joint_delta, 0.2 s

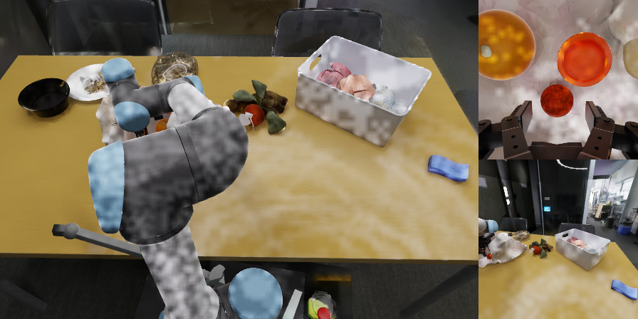R joints -148 -74 99 -117 -92 97, 427 410 61, 4 -2 -100, -91 -42 -3, 58. Camera -214 -2 852, 61 10 -78, 16 -99 -1

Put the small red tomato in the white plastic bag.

R511410427663500511501
